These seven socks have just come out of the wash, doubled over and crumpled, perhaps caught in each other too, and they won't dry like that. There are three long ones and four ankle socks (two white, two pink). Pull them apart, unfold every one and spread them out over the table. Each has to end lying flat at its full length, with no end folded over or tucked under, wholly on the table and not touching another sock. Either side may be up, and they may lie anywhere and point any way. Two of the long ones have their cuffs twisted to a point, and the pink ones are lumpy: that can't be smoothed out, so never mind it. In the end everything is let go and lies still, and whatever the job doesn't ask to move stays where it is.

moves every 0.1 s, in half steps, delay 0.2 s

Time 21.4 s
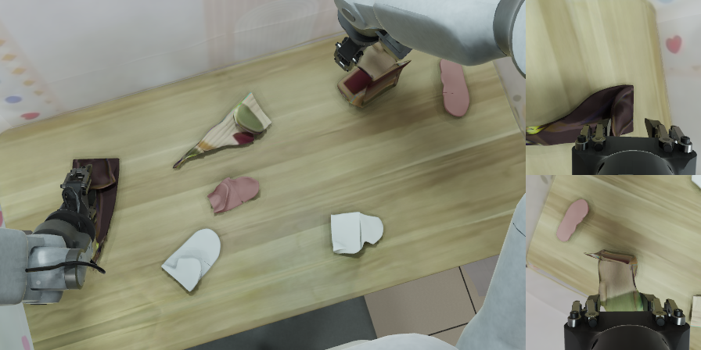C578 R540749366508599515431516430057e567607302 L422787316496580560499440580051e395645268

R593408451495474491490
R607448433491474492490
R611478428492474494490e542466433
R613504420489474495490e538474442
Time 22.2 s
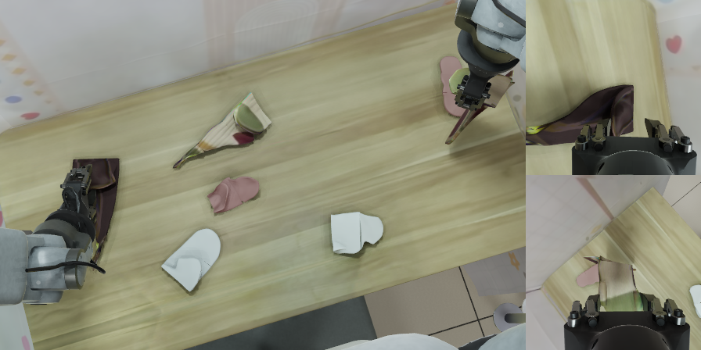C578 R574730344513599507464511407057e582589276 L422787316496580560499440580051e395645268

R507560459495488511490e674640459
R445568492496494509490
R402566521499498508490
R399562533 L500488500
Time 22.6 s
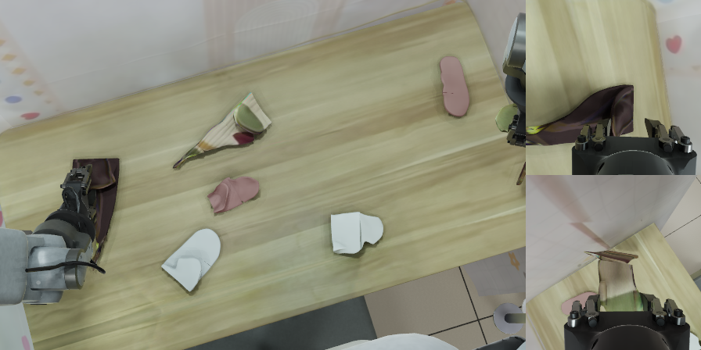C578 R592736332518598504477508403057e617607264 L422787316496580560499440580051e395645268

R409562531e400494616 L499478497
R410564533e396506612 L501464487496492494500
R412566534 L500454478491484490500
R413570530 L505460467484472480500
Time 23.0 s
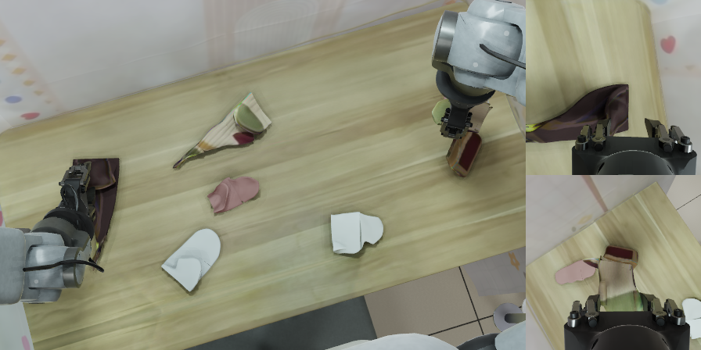C578 R569749339514599504476507403057e605611285 L422784316496580559498441580051e394641266

R417574527e392532584 L511474455477462473500
R424578526e383530576 L512488446474452469500
R434576528 L511494448472446469500
R435580525 L510502446469440471500
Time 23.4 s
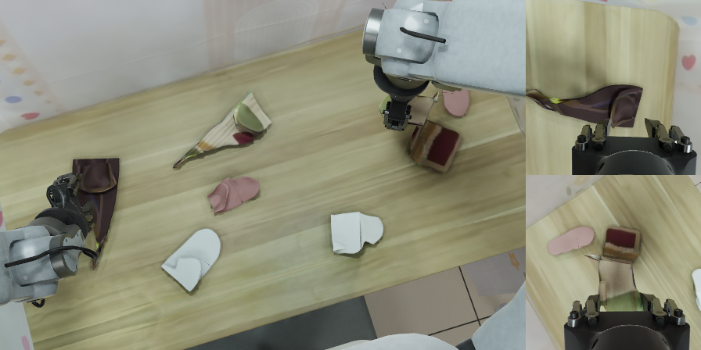C578 R551763345513599503476506403057e587618303 L422777309496589546469455584051e389633258

R434582522e393550548 L509504449467434475500
R434582522e381548540 L513506449467434480500
R441580527 L508506451468436484500
R440580524 L508508451470440489500
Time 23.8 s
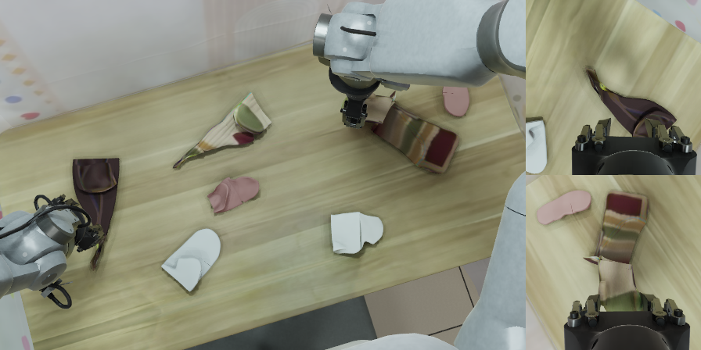C578 R537779351513599503476506403057e568628314 L424778298499598522426484565051e383633250

R438582517e413572521 L503510451472444495500
R453560513e426550510 L505508457477456499500
R469538511 L502508466480464500500
R487520505 L501504483489482500500
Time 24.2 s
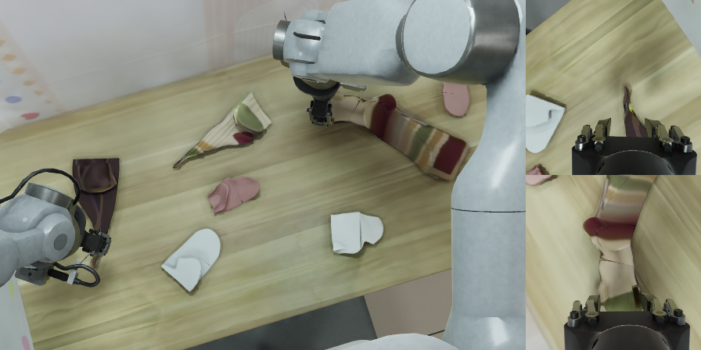C578 R525793356514599503477506403057e551640319 L425779288501600499404501529051e382636249

R496508500 L497502497
hold
hold
hold
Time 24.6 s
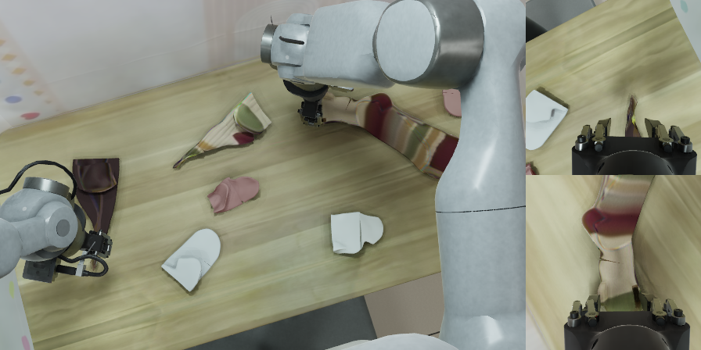C578 R523797357515599503478507403057e546643320 L425780286502600493401503517051e382637250

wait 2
R499498502500500500522 L496520505500498496494
R499498502500500500522 L493538512501498494494
R499484502500500500519 L484552517501496494495
R500470500500500500506 L487556521499496491500
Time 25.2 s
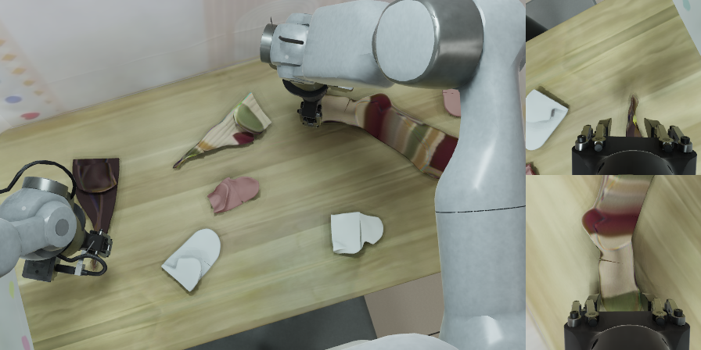C578 R523797357515599503478506403065e546643320 L425783286504600493402505517048e382639251

R502430501 L489554515
R504400502e503412473 L492548508
R502402510e499414471 L501534503
R503420508 L502522501
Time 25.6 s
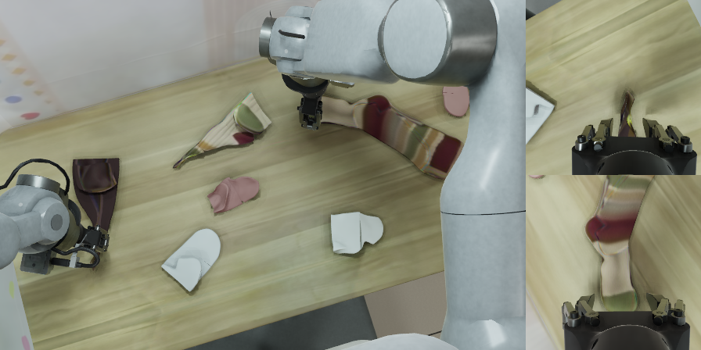C578 R522791356515599502478505403077e547638319 L422792289508599493402509515045e382646253

R504458502 L501510503e508502512
R504484502 L499504502e508496508
R505498498
R504498500
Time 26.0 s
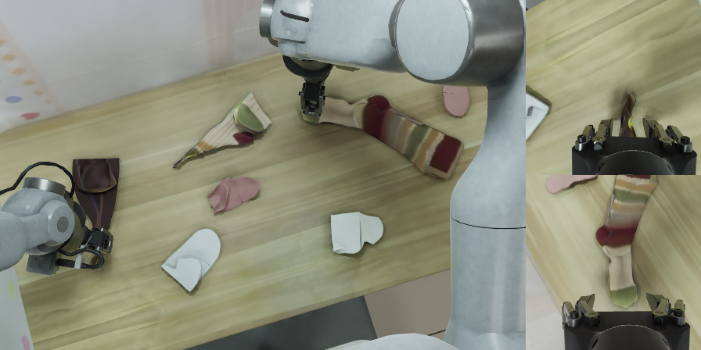C578 R522775357514599503478506403077e547625314 L423797289508599493402509515045e383650256

hold
R504498500
hold
hold
hold
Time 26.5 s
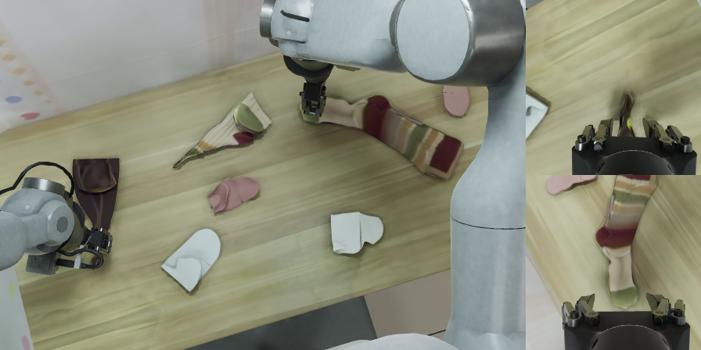C578 R523775357515599503478506403077e547625314 L423797289508599493402509515045e383649256

hold
L500500500500500500460
L500502500500500500460
L500502500500500500468
L501502498500500500478
L501502498500500500478
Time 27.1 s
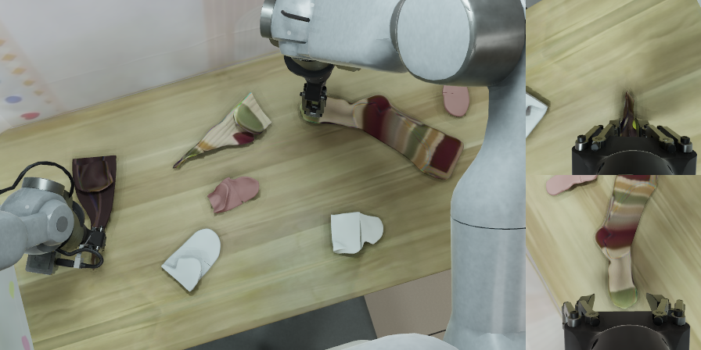C578 R523775357515599503478506403077e547625314 L423797289508599493402509515023e383649256

L501502498500500500478
hold
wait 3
L501458509
L500418520
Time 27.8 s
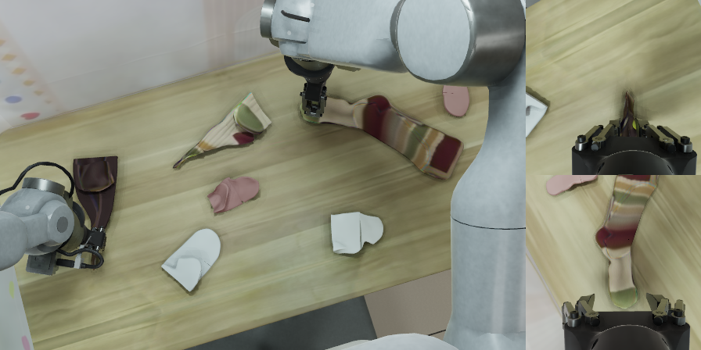C578 R523775357515599503478506403077e547625314 L423798289508599493402509515023e383648256

L501380533
L501366533
Re486496496 L501368553
Re484496497 L501376568
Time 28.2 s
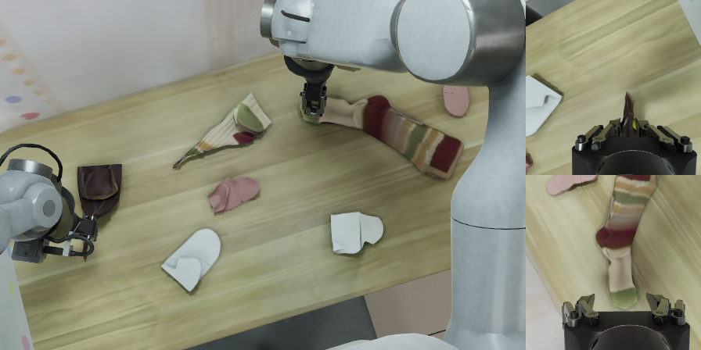C578 R523775357515599503478506403077e547625314 L422784292508599492401509514023e382640252

L499438593e550452536
R496502498 L495498613e563490577
L487542607
L488560604
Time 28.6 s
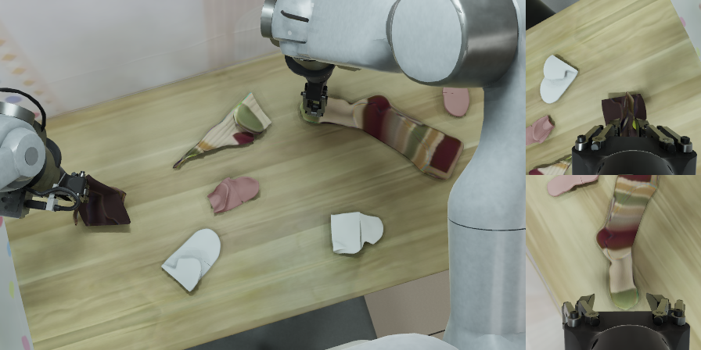C578 R523775357515599503478507403077e546624314 L423762308509599493402510515023e388626252

L490514589
L490462579e550480535
L489402552503492503490e565412510
L482366516501484509490
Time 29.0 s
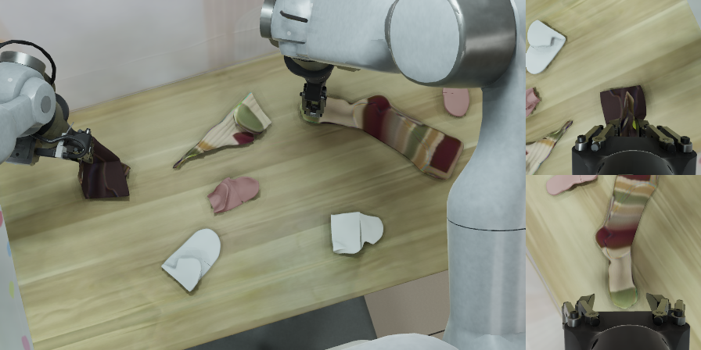C578 R523775357515599503478506403077e546624313 L422768325509599492402510515023e398631265

L475382476502480512490
L474416448501478513490
L495488409498486506490
L516536396
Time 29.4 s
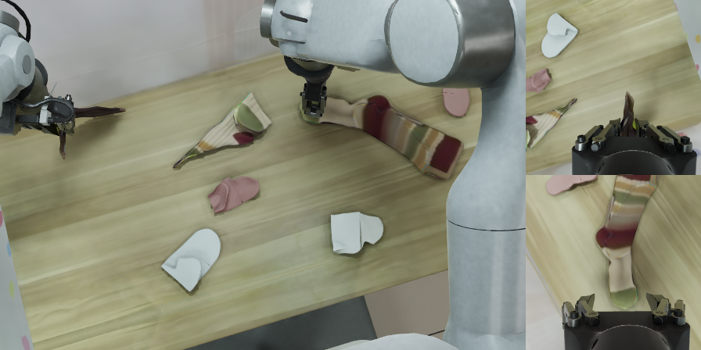C578 R523775357515599503478506403077e545624313 L420747329505600495400505505023e410612264

L524562378
L526558383
R510502476498496506500 L526560383
R519504450498492510500 L525562385e462526492
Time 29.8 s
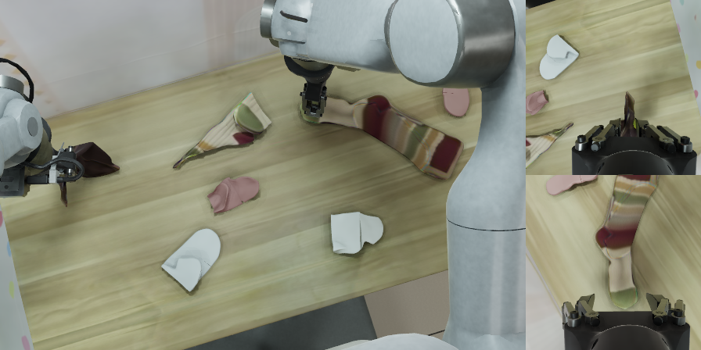C578 R523775357515599503478506403077e546624313 L421752308503600495400503498023e408607257

R543508410496490514500 L525568391e458540502
R550510382495486517500 L526572398
R559510367492484518500 L522574407
R557510368493484521500 L520576413
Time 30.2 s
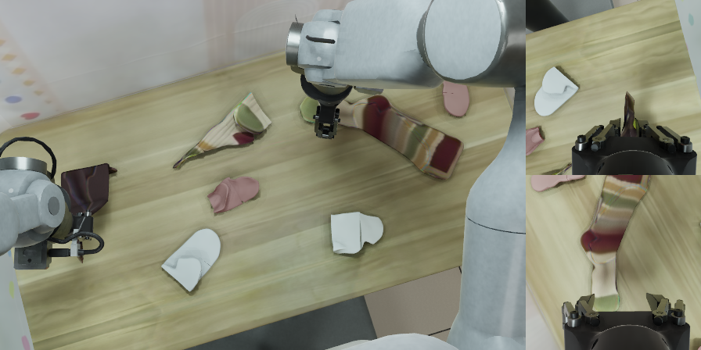C578 R527777344506600503485504401077e555620312 L425765287503600495400502499022e402612257

R556510369495486522500 L518578416
R555510367495486522500 L518580416
R548510377496486520500 L517578418e475590524
R545510389496488520500e608520472 L512576420e476594520
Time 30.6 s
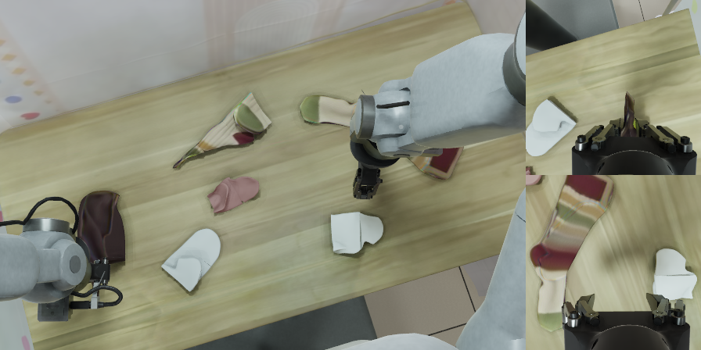C578 R537779319491600500499499400077e572617308 L429781272503600495400503499022e398625263

R533506423497490516500e599522471 L514556443
R516504448498496514500 L511538459
R504500480501498509500 L502518486
R503500493e518504493 L500506496
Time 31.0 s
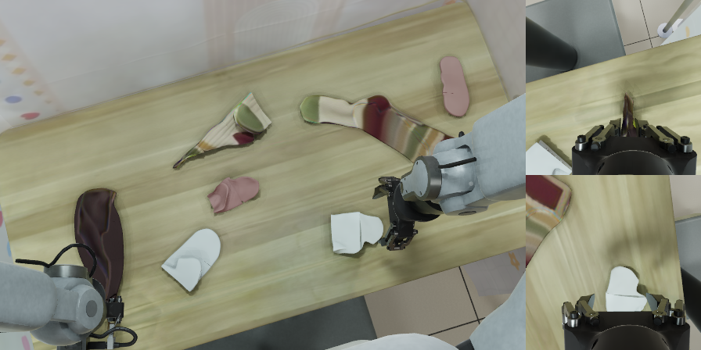C578 R545781299478598496509498400077e589620304 L431794258503600494400503499022e395641267

hold
hold
R497498503
R497498503
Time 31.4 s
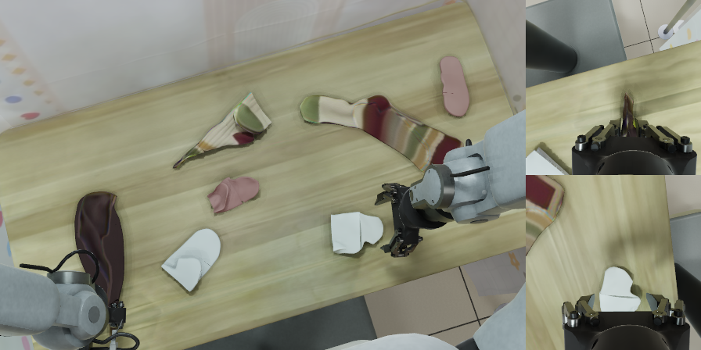C578 R546781297476597496510498400077e592621303 L432796257503600494400503499022e395643267

hold
hold
hold
R492526499494498499500 L500498500499498502522
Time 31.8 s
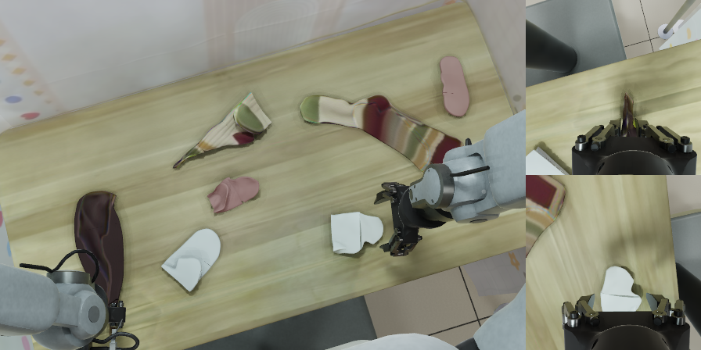C578 R545781298476597496510498400077e592621303 L431796257503600494400503499022e395643267

R484552497487498499500 L500498500499498502522
R486566498490498498500 L502484501500500500519
R487568495493498497500e505578530 L501470498500500500505
R491554492e514564517 L501430498
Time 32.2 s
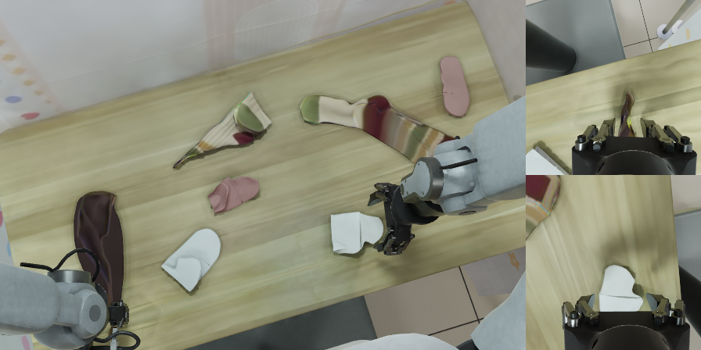C578 R543787298476597491511494401077e591627306 L431795257502600494400502498040e395642267

R490538493 L502400496
R497520497 L501406498
R501508498 L501426494e493428445
L502460494e491464466
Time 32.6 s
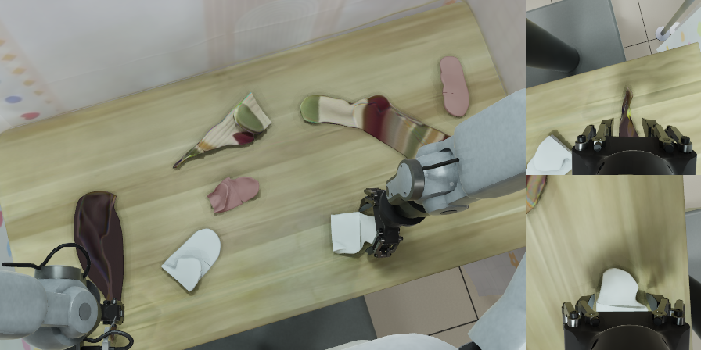C578 R541796297477597488511491401077e592638310 L431781258503600494400502498043e394629261

Re510506496 L502486496
Re510506496 L502498496
hold
hold
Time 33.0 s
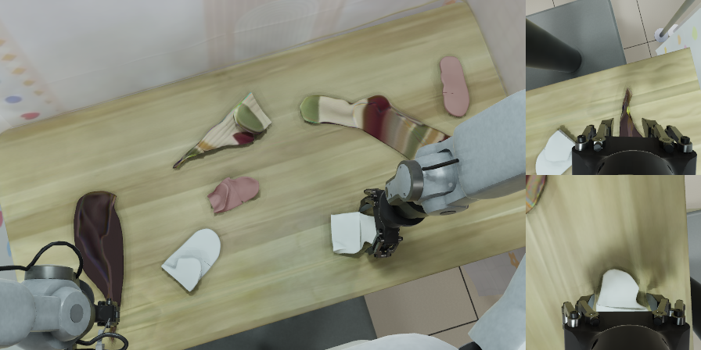C578 R541797297477597489511491401077e592639310 L431774257503600494400502498043e394621256

hold
hold
hold
hold
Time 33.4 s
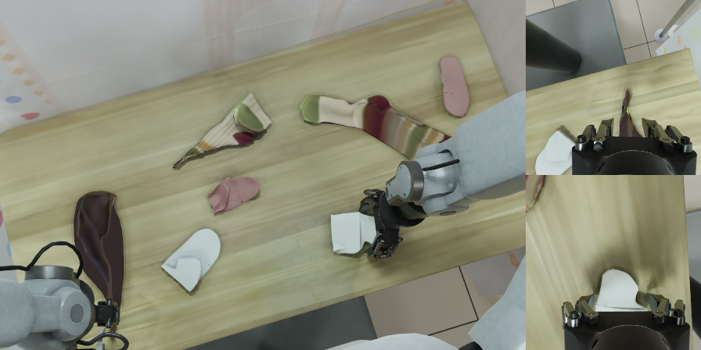C578 R541797297477597488511491401077e593639310 L431774257502600494400502498043e394621256

hold
R500500500500500500495
R500500500500500500495
R500500500500500500494
R500500500500500500494
R500500500500500500494
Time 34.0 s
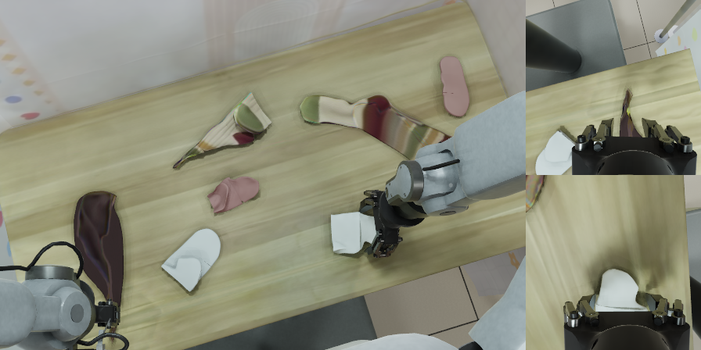C578 R541797297477597488511491401073e593639310 L432774257502600494400502498043e394621256

R500500500500500500494
R500500500500500500494
R500500500500500500494
R500500500500500500494
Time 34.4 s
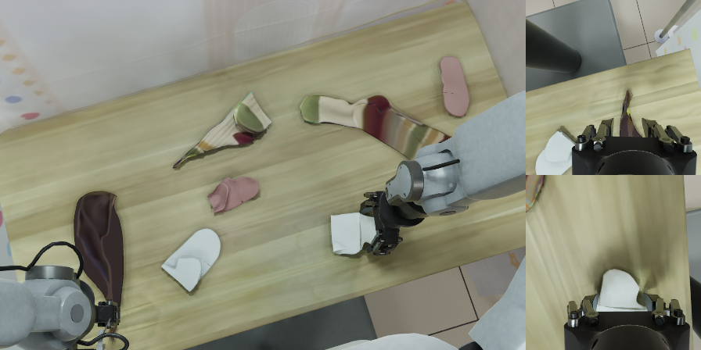C578 R541797297477597488511491401066e593639310 L432774257502600494400502498043e394621256

R500500500500500500495
R500500500500500500495
R498472499500500500507 L500500500500500500534
R496444498 L500500500500500500534
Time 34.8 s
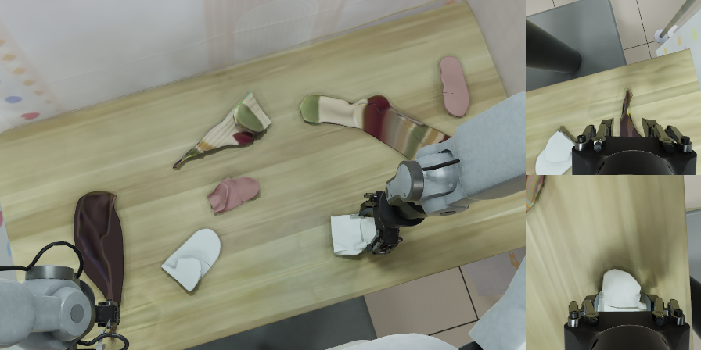C578 R541797297477597488511491401064e593638310 L432774257502600494400502498043e394621256

R492414503 L500500500500500500523
R494400504e542418437 L500500500500500500506
R525422513e558436429
R553450518
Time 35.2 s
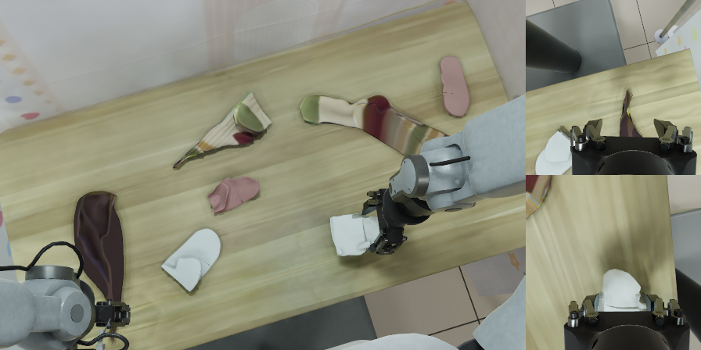C578 R541785296478597487511490401064e596629305 L432774257502600494400502498076e394621256

R578498520 L517504512505516493500
R587530520 L535508524512532488500
R596548515505502489500e535530489 L547512527518544484500e496520509
R596550510506500481500e528534497 L555516530523552482500e496526514
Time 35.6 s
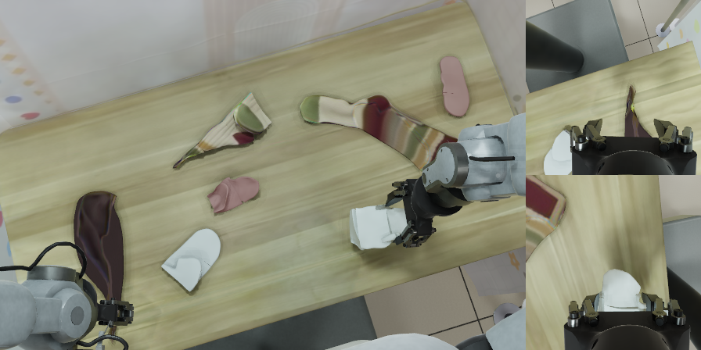C578 R552779298477597488512491401064e605621295 L434774259505600497400506507076e394622256

R583548509507500479500 L557516529528558481500
R587548511508498475500 L555516530531562483500
R582546507508496475500 L553518529531556487500
R578544505508496475500e510542513 L552520531533552490500
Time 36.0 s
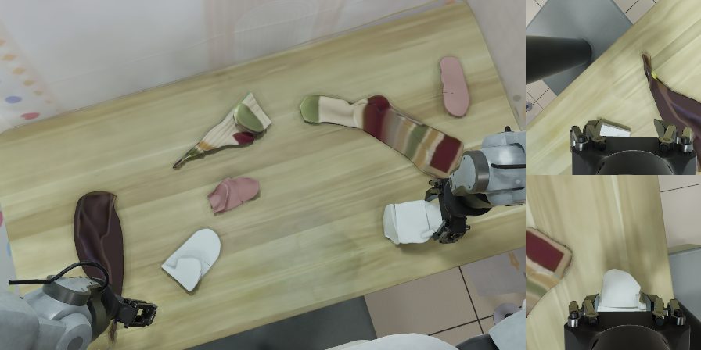C578 R569788301489599493512494401064e608626294 L446776265518598509411513543076e394626259

R557532505505496478500e516540504 L542516524529544493500e505542524
R532522501504498484500 L528514516523534497500e496536514
R511512500503500493500 L513508510512516498500
R502504496 L503504503
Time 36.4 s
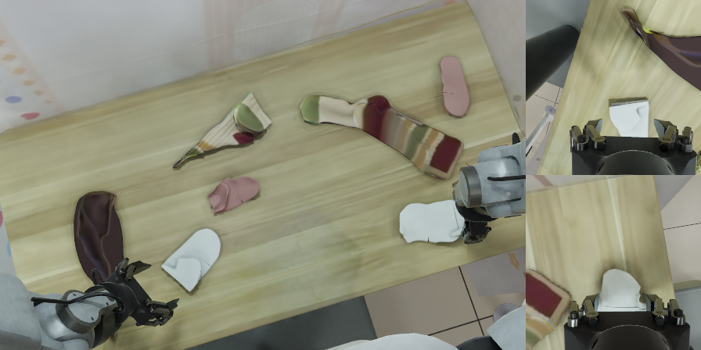C578 R586797303509600499514498401064e609634297 L458778271533591523438503578076e397634266

hold
hold
hold
R497500501500500500522 L511526511497512497500
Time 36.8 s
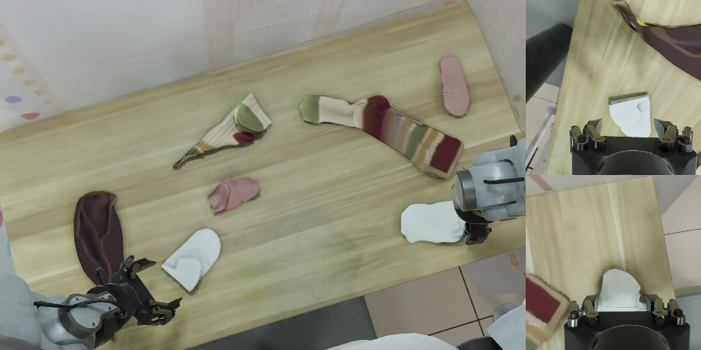C578 R587798303511599500514498401064e609636298 L459779271535591524441501581076e397636267

R497498501500500500522 L520550519493522495500
R497478501500500500516 L519560528497516497500
R499458502500500500505e508462475 L521560526499510497500
R481420524494500504500e494428469 L521546513498506499500
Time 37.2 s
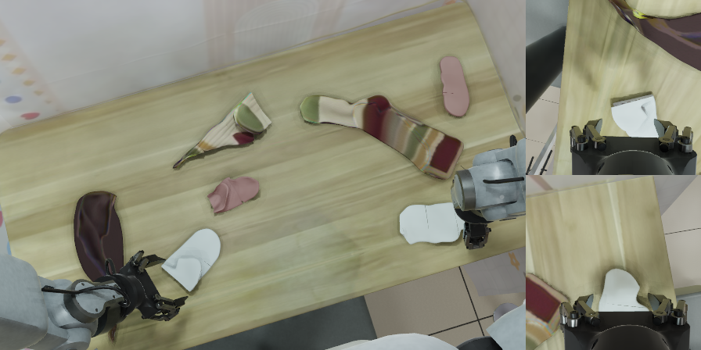C578 R586797303511599500514498401082e609634298 L462785273539590518449505586076e399640270

R462392549486500507500 L512532512
R458410573489498506500 L505516504e491520496
R466442575491498505500 L499506502e486510492
R480476542495498502500e503500497
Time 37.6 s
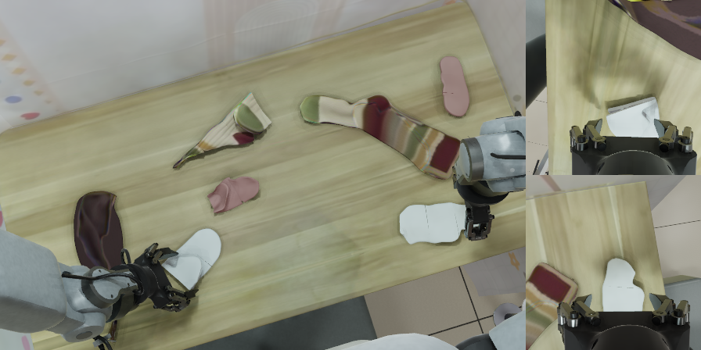C578 R581782306507599490513490401085e607623293 L465793276540590516452506588076e402648274

R497492523e514508493
R496500500
hold
hold
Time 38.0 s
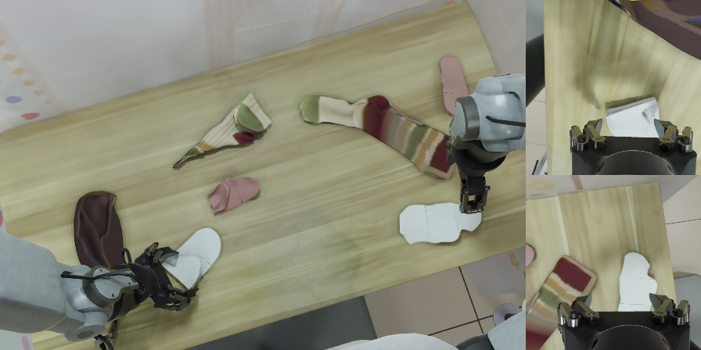C578 R578777313506599487514487402085e605620293 L465794276540590516452506587076e400649273

hold
hold
hold
hold
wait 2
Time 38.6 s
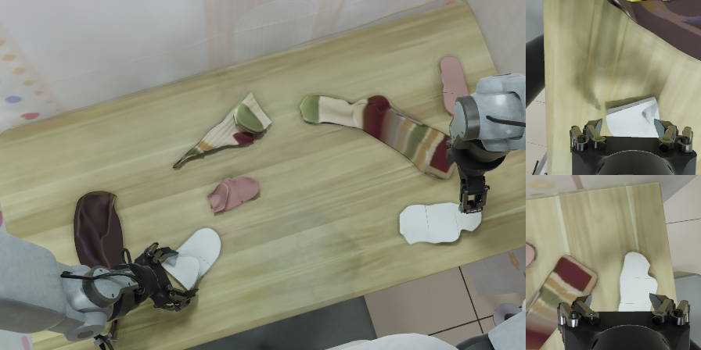C578 R578777313506599487515487402085e606620293 L465794276540590516452506587076e400649273

hold
hold
hold
L500500500500500500495
